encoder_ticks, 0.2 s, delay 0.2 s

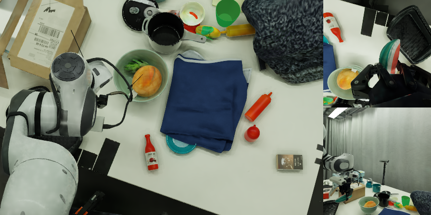R joints -3 2 25 -139 5 140 5, 444 186 126, -4 6 -100, -23 97 7, 44. Camera 265 -114 1322, 20 8 -98, 35 -94 0
2011,2067,2327,462,2101,3644,2104,44

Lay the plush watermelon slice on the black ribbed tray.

2054,2007,2371,373,2119,3698,2152,4
